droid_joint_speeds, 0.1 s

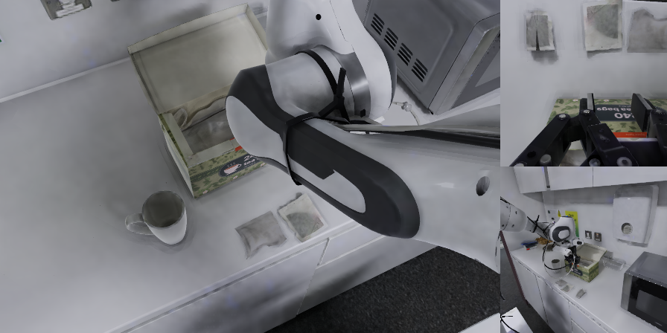R joints -2 -5 4 -124 0 120 -4, 524 13 147, 2 -2 -100, -8 100 -3, 44. Camera 178 233 785, 46 -20 -86, -40 -92 0

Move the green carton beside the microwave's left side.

[0.09, 0.24, 0.10, 0.36, -0.02, -0.10, 0.21, 0.50]
